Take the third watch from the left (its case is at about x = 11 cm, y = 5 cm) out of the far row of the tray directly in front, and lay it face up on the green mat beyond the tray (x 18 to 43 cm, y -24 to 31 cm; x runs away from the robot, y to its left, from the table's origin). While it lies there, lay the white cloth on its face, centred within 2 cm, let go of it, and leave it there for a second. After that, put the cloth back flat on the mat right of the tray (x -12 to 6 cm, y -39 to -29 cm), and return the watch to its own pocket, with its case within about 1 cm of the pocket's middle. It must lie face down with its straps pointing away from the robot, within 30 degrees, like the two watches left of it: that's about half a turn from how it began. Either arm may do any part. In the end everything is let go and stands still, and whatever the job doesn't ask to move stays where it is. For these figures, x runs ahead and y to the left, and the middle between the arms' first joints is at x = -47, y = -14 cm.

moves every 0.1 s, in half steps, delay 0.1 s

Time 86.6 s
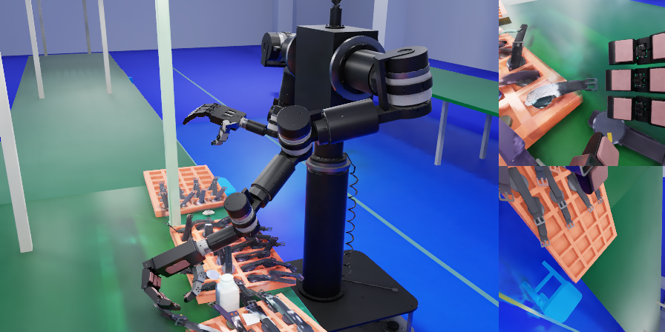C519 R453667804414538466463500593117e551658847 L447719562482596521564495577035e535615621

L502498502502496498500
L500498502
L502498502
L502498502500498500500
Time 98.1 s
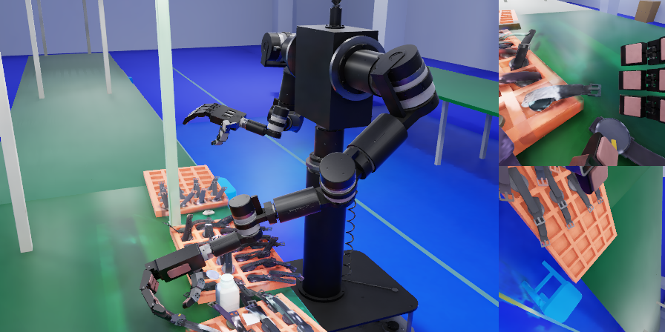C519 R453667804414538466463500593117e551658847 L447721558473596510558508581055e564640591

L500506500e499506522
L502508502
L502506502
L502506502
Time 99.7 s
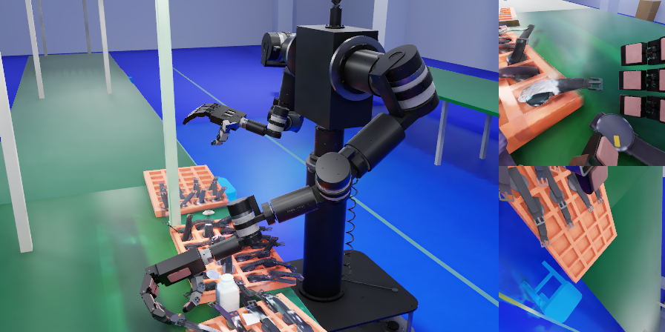C519 R453667804414538466463500593117e551658847 L447725558473596510558508581056e561640597

L500504500
hold
hold
hold
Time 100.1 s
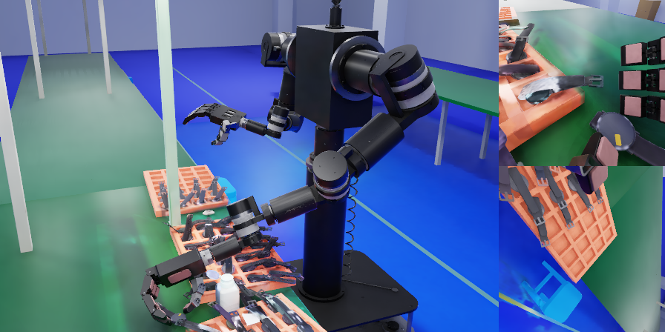C519 R453667804414538466463500593117e551658847 L447725558473596510558508581056e561640598

hold
hold
hold
hold
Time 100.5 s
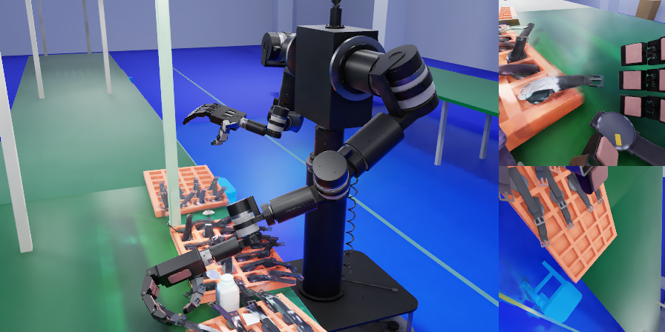C519 R453667804414538466463500593117e551658847 L447725558473596510558508581056e560640598

hold
L500502500
L500504500
L500504500
hold
L500502502
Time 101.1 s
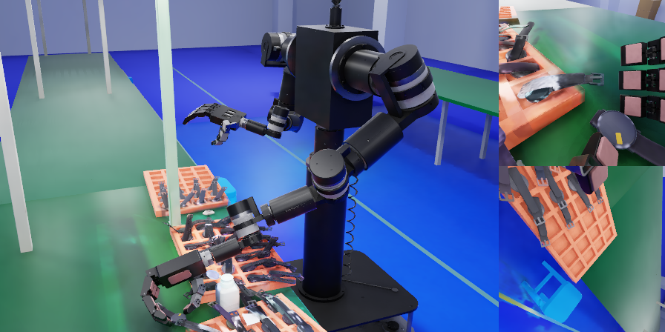C519 R453667804414538466463500593117e551658847 L447726558473596510558508581056e560639598

L500504502e493500519
L500504500e491500522
hold
hold
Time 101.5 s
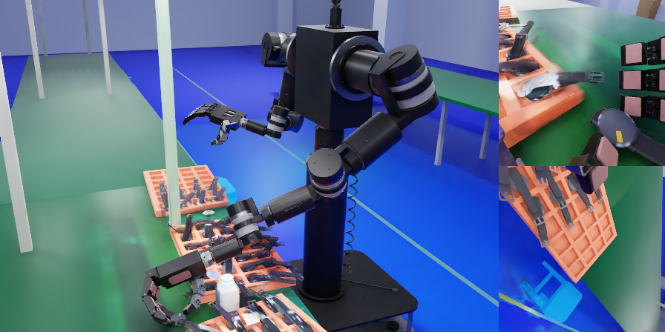C519 R453667804414538466463500593117e551658847 L447727558473596510558508581056e559639601

hold
hold
L500502500498498500492
L500502500498498500492
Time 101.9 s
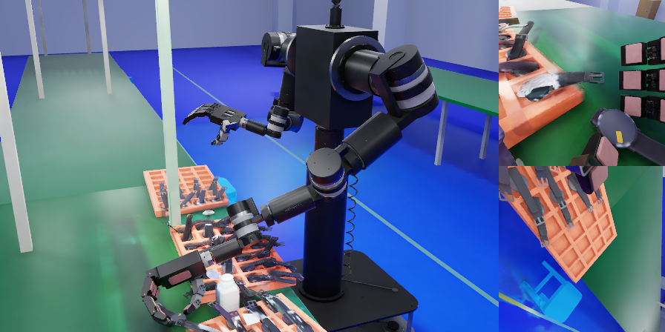C519 R453667804414538466463500593117e551658847 L447727558473596509557509581047e559639601

hold
hold
hold
hold
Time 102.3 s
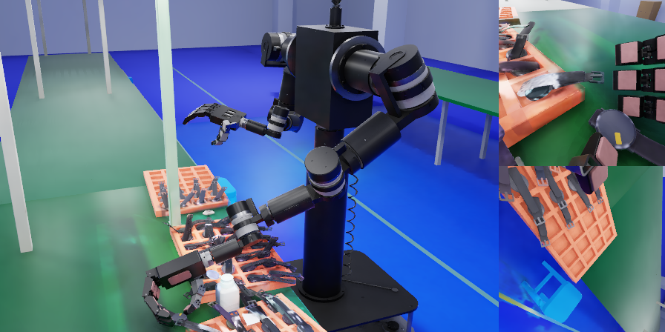C519 R453667804414538466463500593117e551658847 L447727558473596509558509581047e558639602

L500500500500500500492
L500500500500500500492
hold
hold
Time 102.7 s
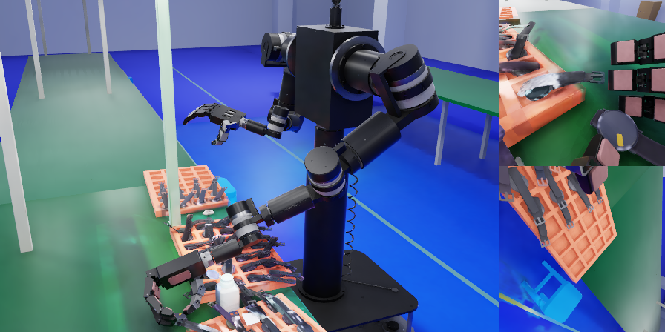C519 R453667804414538466463500593117e551658847 L447727558473596509558509581039e558639602

hold
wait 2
L500500500500500500492
L500500500500500500492
hold
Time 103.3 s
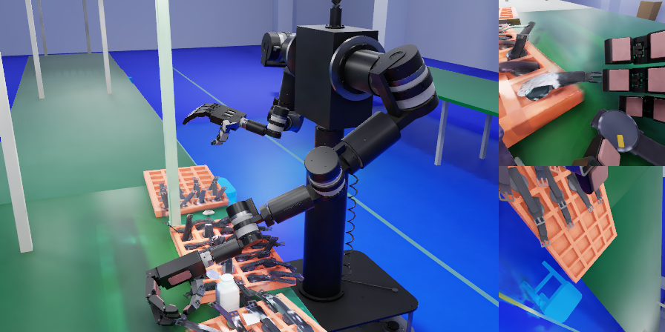C519 R453667804414538466463500593117e551658847 L447727558473596509558509581031e558639602

hold
hold
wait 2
L500500500500500500494
L500500500500500500494
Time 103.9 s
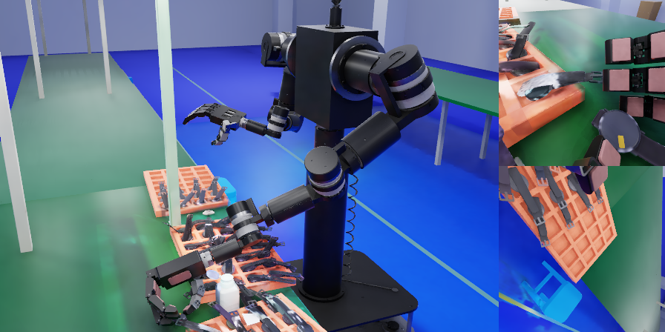C519 R453667804414538466463500593117e551658847 L447727558473596509558509581024e558639602

hold
hold
hold
hold
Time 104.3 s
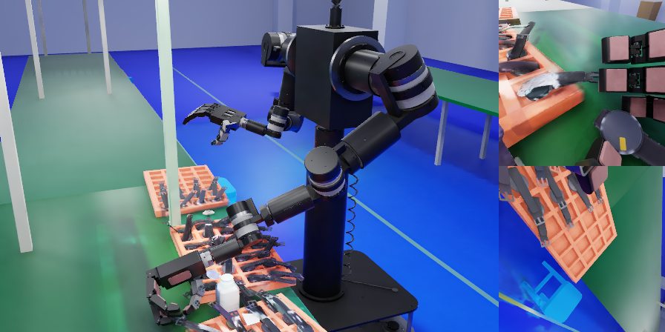C519 R453667804414538466463500593117e551658847 L447727558473596509558509581024e558639601

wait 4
L500496500
L500492500
L500494500502502502500
L498494502
L498496500500504500500
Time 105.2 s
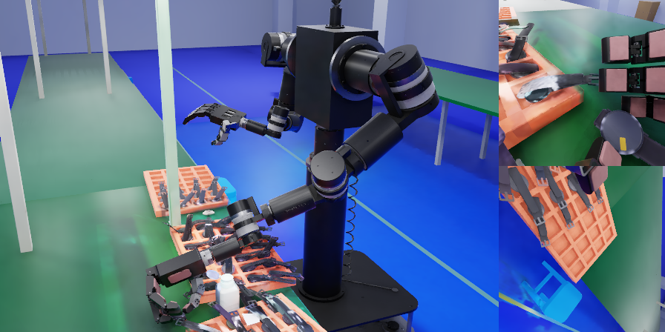C519 R453667804414538466463500593117e551658847 L447725559473596509559509580024e560640600

L496500503502506500500
L496500501500506500500
L496498501498504500500
L496498501498504500500
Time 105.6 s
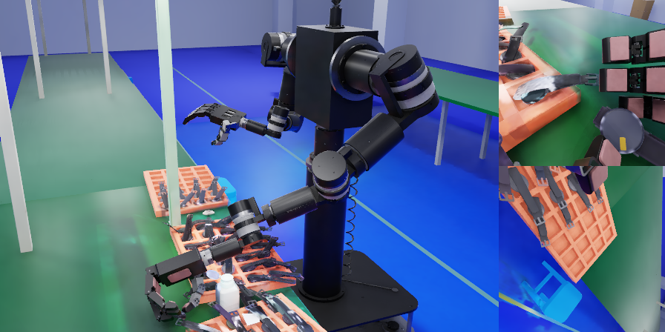C519 R453667804414538466463500593117e551658847 L446725559473596510562509578024e561640598

L496498501500504500500
L496498501500506500500
L496498501500506500500
L496498499
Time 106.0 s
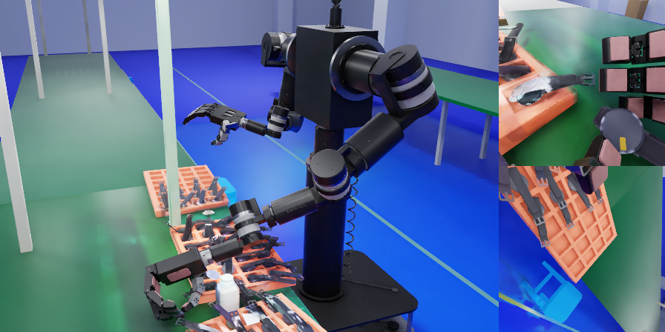C519 R453667804414538466463500593117e551658847 L445725560473596512565509576024e561640596

L496500501500504500500
hold
Le501504508
Le502504512
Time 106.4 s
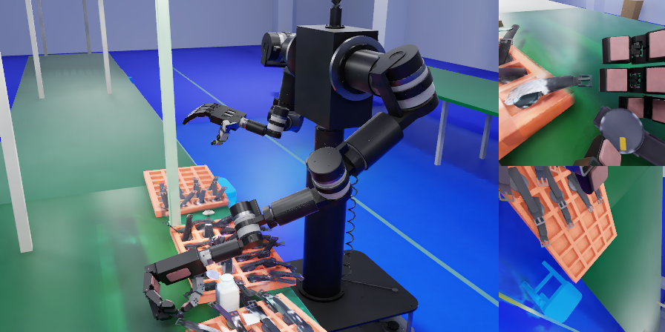C519 R453667804414538466463500593117e551658847 L445725560473596513566508575024e561639595

hold
hold
hold
hold
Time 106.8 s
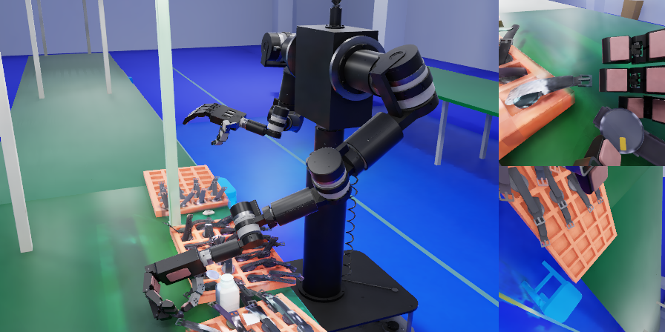C519 R453667804414538466463500593117e551658847 L445725560474596512566509575024e561640596

hold
hold
hold
L502502500506500497500
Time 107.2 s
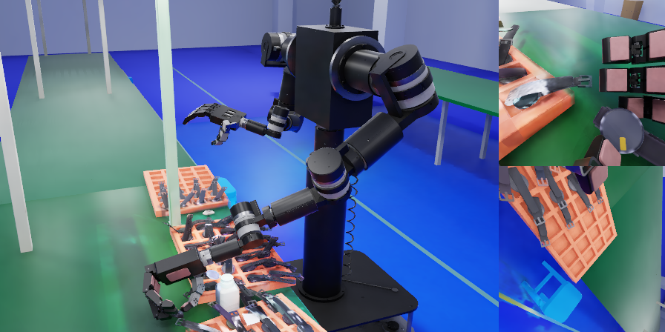C519 R453667804414538466463500593117e551658847 L445725560474596512566509575024e560639595

L502506498513500494500
L499506496516500496500
L499504494514500496500
L499506494513500494500
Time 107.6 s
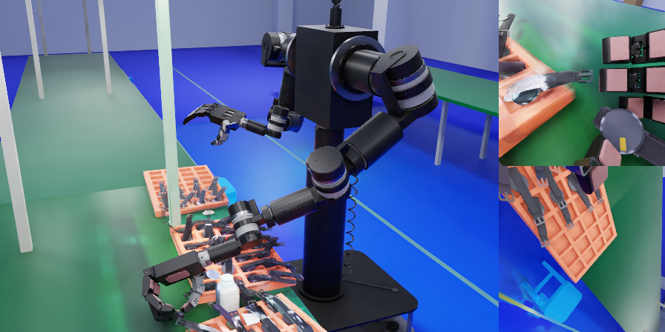C519 R453667804414538466463500593117e551658847 L445726560477595523566498575024e559637593

L499506494515500494500
L497500496508500497511
L497498496502500502511
hold
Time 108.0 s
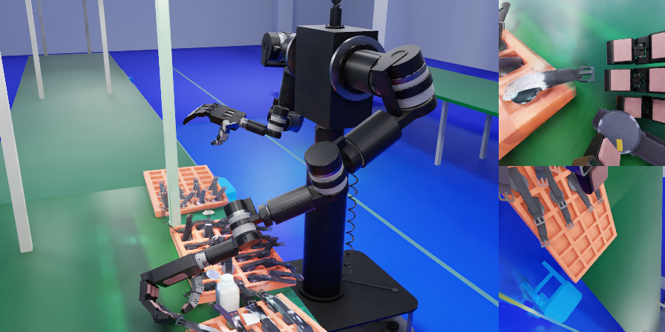C519 R453667804414538466463500593117e551658847 L445727559480594529566491575036e558635590

hold
hold
hold
hold
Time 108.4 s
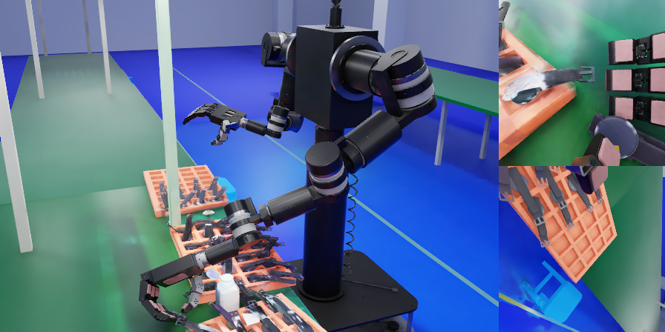C519 R453667804414538466463500593117e551658847 L445727559480594529566491575034e558635590

L500500500500500500509
L500500500500500500509
L500496500500500500509
L500494500500500500506
